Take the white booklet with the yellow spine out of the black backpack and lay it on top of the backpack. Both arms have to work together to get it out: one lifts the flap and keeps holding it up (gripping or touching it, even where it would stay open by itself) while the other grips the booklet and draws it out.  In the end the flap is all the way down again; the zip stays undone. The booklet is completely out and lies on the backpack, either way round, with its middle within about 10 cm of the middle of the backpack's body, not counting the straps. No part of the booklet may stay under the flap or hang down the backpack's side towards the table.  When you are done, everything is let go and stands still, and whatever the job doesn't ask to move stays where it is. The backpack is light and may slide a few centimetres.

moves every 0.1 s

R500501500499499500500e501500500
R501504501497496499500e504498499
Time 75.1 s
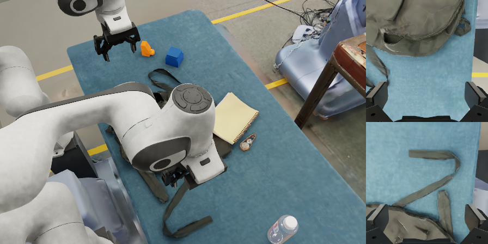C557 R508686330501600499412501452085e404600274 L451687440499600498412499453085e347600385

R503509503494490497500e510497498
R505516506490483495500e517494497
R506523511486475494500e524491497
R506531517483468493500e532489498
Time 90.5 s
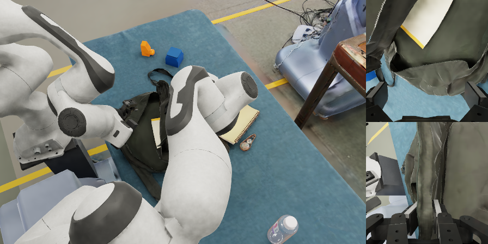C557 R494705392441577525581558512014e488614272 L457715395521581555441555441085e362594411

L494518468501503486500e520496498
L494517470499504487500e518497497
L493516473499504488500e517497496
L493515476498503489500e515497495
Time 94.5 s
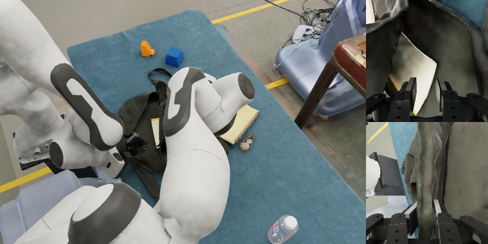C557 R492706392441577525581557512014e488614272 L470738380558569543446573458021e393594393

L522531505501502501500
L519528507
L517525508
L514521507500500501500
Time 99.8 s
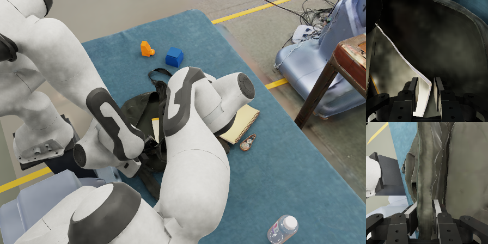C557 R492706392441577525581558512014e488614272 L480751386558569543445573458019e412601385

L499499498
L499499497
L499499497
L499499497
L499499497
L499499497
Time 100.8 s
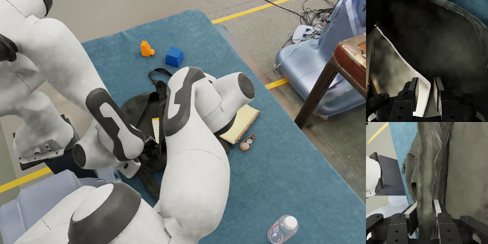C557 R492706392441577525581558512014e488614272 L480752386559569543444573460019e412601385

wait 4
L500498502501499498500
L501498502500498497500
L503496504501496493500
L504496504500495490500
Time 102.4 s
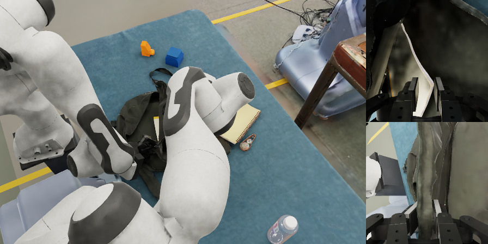C557 R492706392441577525581558512014e488614272 L481748386568554549466583456019e412602380

R494501499 L512503511501498496500
R494501499 L512503511501498496500
R494501499 L511503511501498497500
R494501499 L511503511501497497500
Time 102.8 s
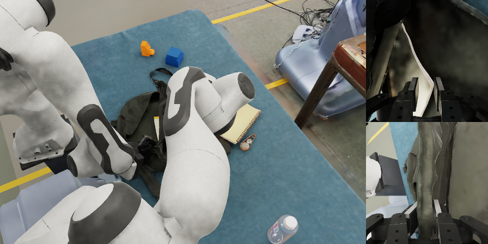C557 R492706392441577525581558512014e488614272 L482748386569554549466583456019e412603380

R494501499 L511503511501497497500
R494501499 L511503511501497497500
R494501499 L511503510501498497500
R494501498 L509503509
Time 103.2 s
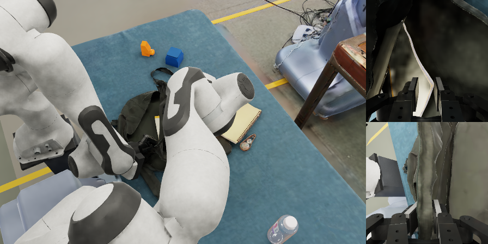C557 R492706392442577526581557512014e488614272 L482749387569553549468584456019e413603380

R494500497 L508502508
R495500497 L508501508
R497499497 L507501508
R498500497 L507501508
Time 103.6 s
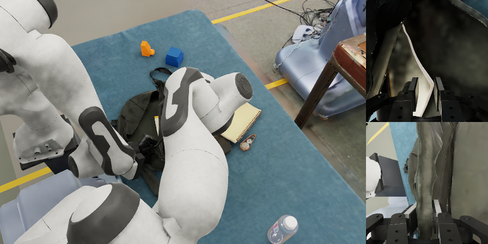C557 R491706392442577525581557512014e488614272 L483749387570552549468584456019e414603379

R499500497 L507501508
R499500498 L507501508
R499500498 L507501508
L507501508
L507501508
L506501507
L506501507
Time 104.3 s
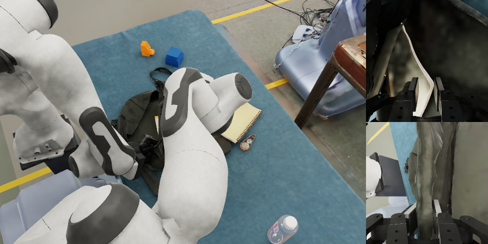C557 R490706392441577525581557512014e487614271 L483749387570552549468584456019e414604379

L506500507
L505500507
L505500507
L505500507
L505500507
L505500507
L505500507
L504501507
L504501507
L504501507
L504501507
L504500507
R502500501 L502500505501499501500
R502500501 L501500503501500503500
R503500501 L498500500501501506500
R503500501 L495500497501501508500
R503500501 L495500496500501508500
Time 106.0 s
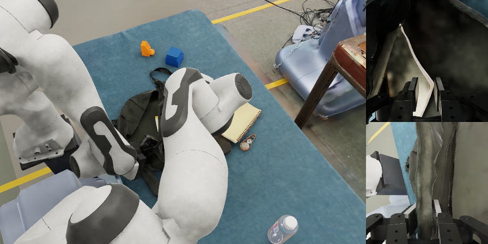C557 R490706391441577524581558512014e487614271 L483749387569553549466583457019e414604380

R504500501 L494500496499502512500
R505500502 L493500497498504517500
R506499502 L493501497497505520500
R507499502 L492502498496505521500
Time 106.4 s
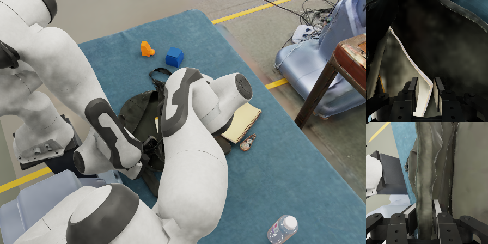C557 R490706391441577524580558512014e487614271 L484751386564562546455578457019e414603382

R507500502 L492504498496505519500
R507500502 L491506498496505516500
R506501502 L491505498497503511500
R506501502 L492503497498502507500
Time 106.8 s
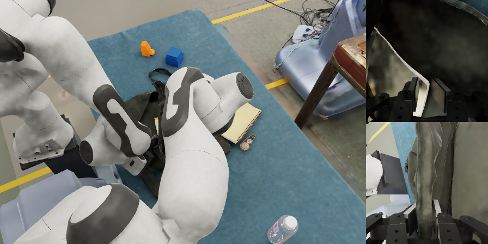C557 R491706391441577524580558512013e487614271 L483752387557571542444571457019e414602386

R506502503 L493500495499502505500
R505502503 L493500494499502504500
R505502503 L493500494499502504500
R505502503 L493500495499501504500
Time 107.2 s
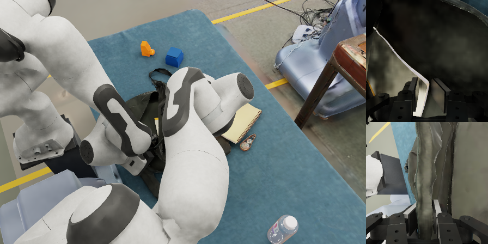C557 R491706391441577524580559512014e488614271 L483752387557571542443570457019e414602386

R505501503 L493500495499501504500
R504501503 L494499496499500503500
R504500502 L494499496
R503500502 L495499496
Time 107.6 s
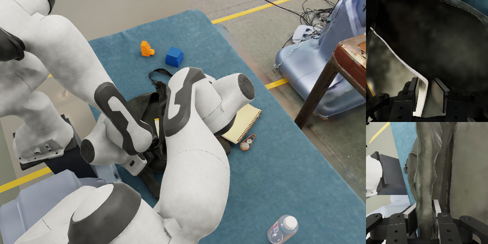C557 R491706391440577524580559511013e488614272 L483753387555573541441569457019e413602386

R502500502 L495499497
R502500502 L496499497
R502500502 L496499498
R501500502 L496499498
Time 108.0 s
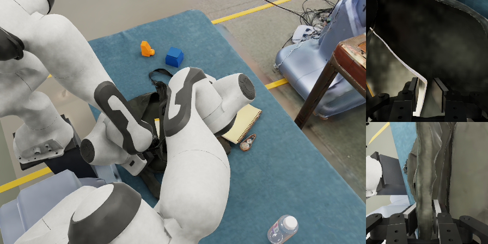C557 R492706391441577524580559511013e488614272 L482752386554573541441568457019e413601386

R501500502 L497500498
R501500502 L498500499
R501500502
R501500502
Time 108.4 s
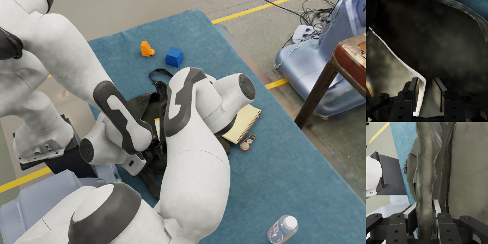C557 R492706391441577525580558512013e488614272 L482752386554574540441568457019e413601386

hold
hold
hold
hold
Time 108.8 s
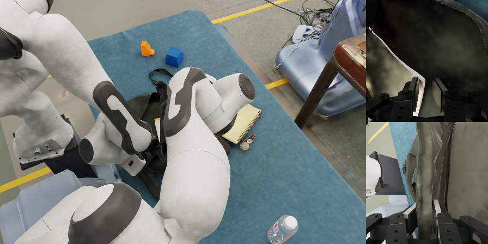C557 R492706391441577525581558512013e488614272 L482752386554574540441568457019e412601386

hold
R499500501
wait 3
L501499499
L502498498
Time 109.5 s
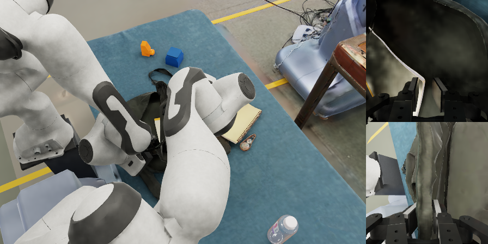C557 R492706391441577525581558512013e488614272 L481752386554573541441568457019e412601386

L503497497
L504496496
L506497497
L508497498
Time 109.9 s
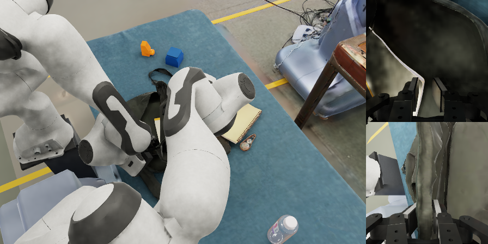C557 R492706392441577525581558512013e488614272 L481752386554573541441568456019e412601386

L509497499
L511497500
L512497501
L513498502
L513498502
L513498502
L513498502
L513498502
L511498503
L508500504
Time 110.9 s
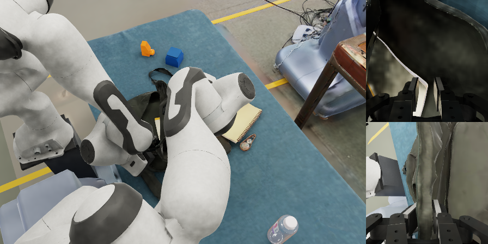C557 R492706392441577525581558513013e488614272 L483751386555573541442568456019e412601386

L506501503
R500501498 L505501503
R500501497 L503501502
R499501497 L502501501
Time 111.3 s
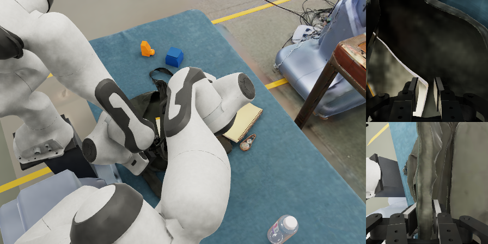C557 R492706392441577526581557513013e488614272 L484751386554573541441568457019e413601387

R499501496 L502501501
R499501496 L502501501
R499501496 L502501501
R499501496 L501501501
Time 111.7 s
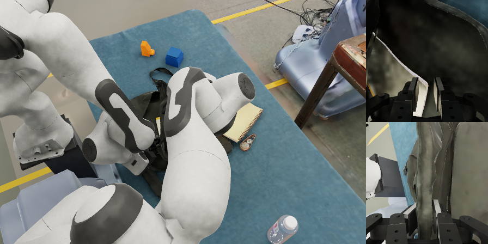C557 R492706392441577526581557513013e488614272 L484751386555573541441568457019e413601387

R499501496
R499501496
R499501497
R499501497
R499502497 L499498500501500498500
R500503498 L498495499502500496500
R500504499 L497496499503500495500
R500505499 L496497498504499493500
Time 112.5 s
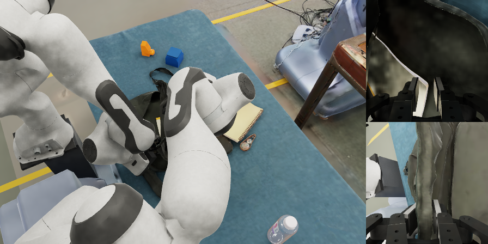C557 R492706392441577526581558513013e488614272 L485752386555572541441569458019e413601386

R500505499 L496499498503499493500
R500505499 L495501497502499495500
R500504500 L495501497501500496500
R500504500 L494501497
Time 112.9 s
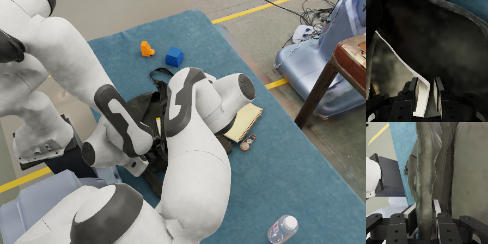C557 R492706392441577526581558512013e488615272 L485752387557570543443572459019e414602385

R500504500 L494501497
R500503500 L494501497
R501503500 L494501497
R501503500 L495500497
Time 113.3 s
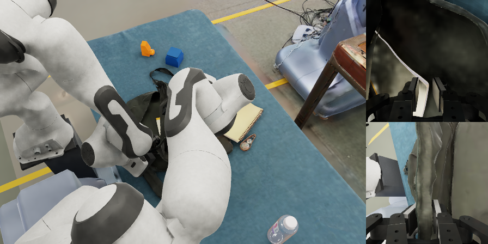C557 R492707392441577525580558512013e489615272 L485752387558569543444572459019e414602385

R501502501 L495500497
L495499497
R502499501 L496499497
R502498501 L496499497
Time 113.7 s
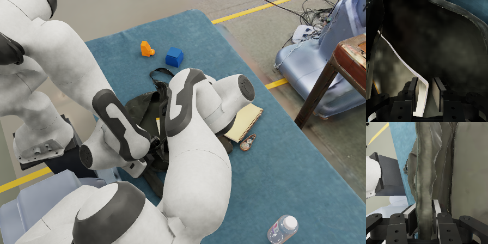C557 R492708392440576525580559512013e489615272 L485752386559568544445574460019e414602384

R502498501 L496500497
R503498501 L496500498
R503498501 L496500498
R503498501 L496500498
R503498502 L496500498
R503498502 L496500498
R503498502 L496500498
R502498502 L496500498
R502498502 L497500498
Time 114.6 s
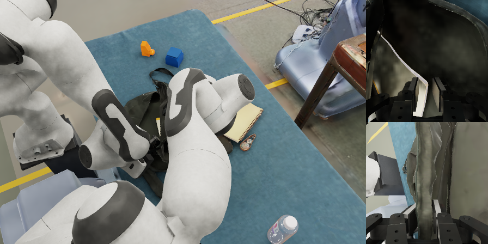C557 R492708392441577524581558512013e489615272 L485752386559568544445574460019e414602384

R501498502 L497500499
R500498502 L498500499
R500498502
R500498502
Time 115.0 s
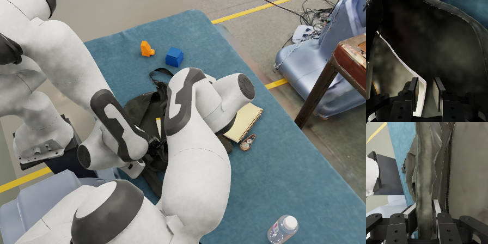C557 R492708392441577524581558512013e489614273 L484752386559568543445573460019e414602384

R499498502
R499498502
R499498502
R499498502
R499498502
R499498502
R500498502 L500498501
R500498502 L500496500
L501497501
L502497502
L505497504
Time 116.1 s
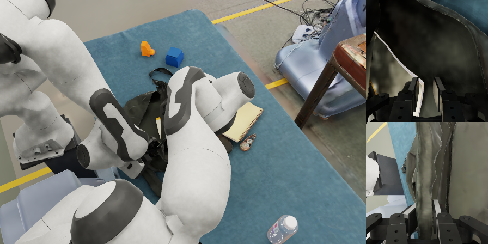C557 R492707392442577524581557512013e488614273 L483752385559569542444573459019e413602384

L507498506
L508498507
L509498507
L510498508
L511498508
L511498508
L511498508
L511498508
L511498508
L511498508
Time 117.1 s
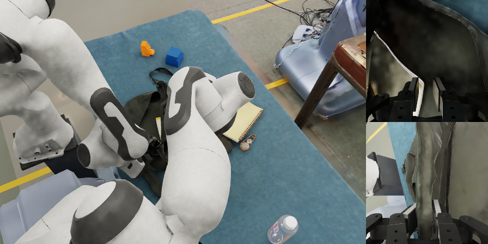C557 R493707392442577525581557512013e488614273 L483752385559569542444572459019e413602385

L510498507
R498501499 L510498506
R498501498 L507499504
R498501498 L504500501
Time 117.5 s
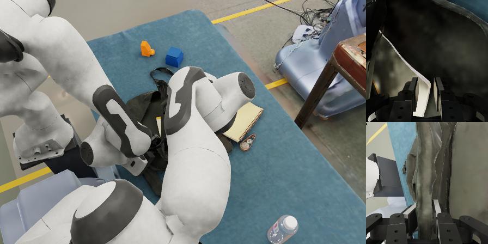C557 R493707393442577525581557512013e488614273 L485751387559569543445573459019e413602385

R498502498 L503501499
R498502498 L502501499
R498502498 L502501499
R498502498 L502501499
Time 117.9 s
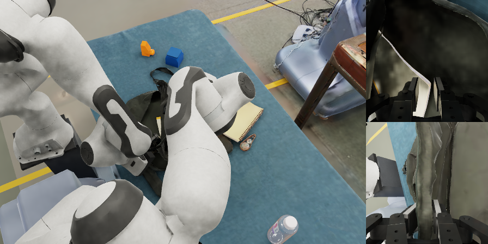C557 R493707393442577525581557512013e488614273 L485751387559569543445573459019e414602385

R498502498 L502500499
R499502498 L502500499
R499501498
R499501498
R499501498
R499501498 L501499499501500498500
R499501498 L501499500502500497500
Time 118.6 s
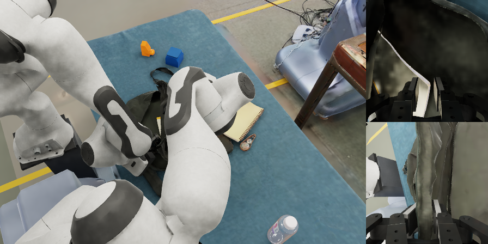C557 R492707393442577525581558512013e489614273 L486751387559568543445573460019e414602385

R499501498 L502499500503500496500
R499501498 L502499500502500495500
R498501498 L502499500502499494500
R497501498 L502498499501498493500
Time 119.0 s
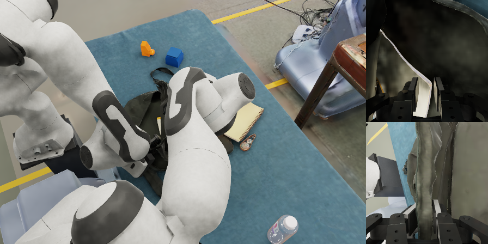C557 R492707393441577525581558512013e489614273 L486751388561565545447576464019e415603383

R496500498 L501498500500496491500
R495500499 L501497500499495490500
R494499499 L500496501498494489500
R492499499 L499496502498494489500
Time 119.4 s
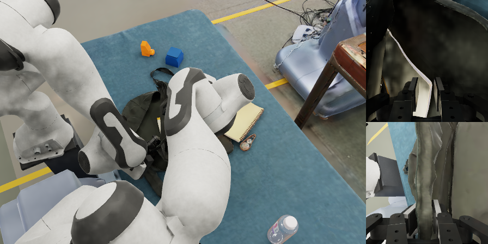C557 R492707392441577525581558512013e489614272 L487751387565559548454580463019e416604381

R491498499 L499496502497494489500
R490498499 L498496503497494490500
R489497499 L498496503497495491500
R488497500 L498496504498495492500
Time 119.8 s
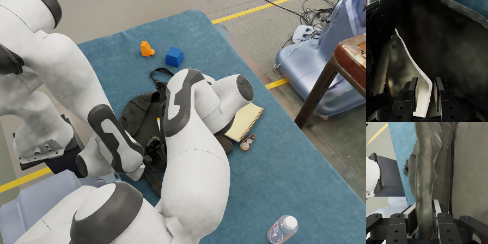C557 R491708392441577525581558512013e488614272 L487750387568555549461583461019e416605379

R489496500 L498497505498496494500
R490496500 L497498505498496495500
R491496500 L497498505498497496500
R491496501 L497498505498497497500
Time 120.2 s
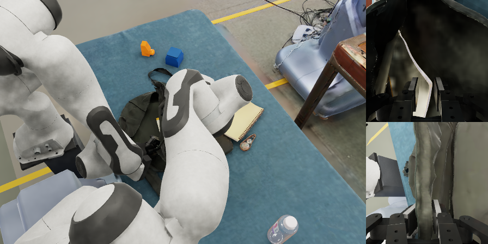C557 R491708392441577526581558512013e488614272 L487750387569553549464584459019e416605379

R492496501 L497499505499497498500
R493497500 L498499504
R495498500 L498499504
R496499499 L498499503
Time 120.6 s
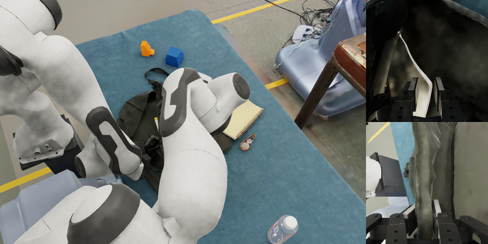C557 R489707392442577525581557513013e488614272 L487750388569553550466584458019e416605379

R498500499 L499499502
R499500499 L499500502
L499500502
L499500502
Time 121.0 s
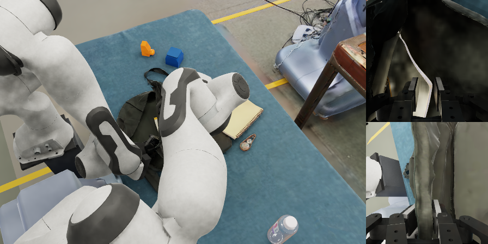C557 R489707392442577525581557513013e488614271 L487750388569552550466584458019e416605379

L499500502
L499500502
L499499502
hold
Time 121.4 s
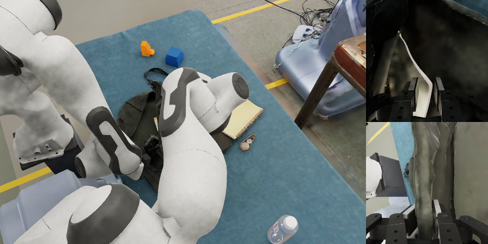C557 R489707392442577525581557512013e488614271 L487750388569553550466584458019e416605379

hold
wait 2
R499500499 L500498501502499499500
R499500499 L501497501503498497500
R498501498 L502495501504496496500
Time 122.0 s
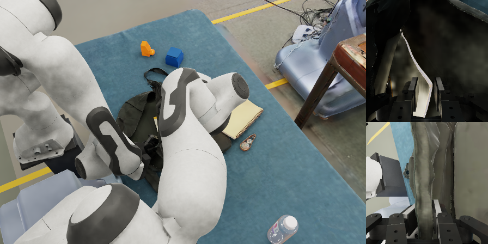C557 R489707392441577525581558512014e488614271 L486749388568551552468585458019e416605378

R498501499 L503495501505495495500
R498501499 L504495500505495494500
R499501499 L506494500506495493500
R498501498 L508495500505496494500
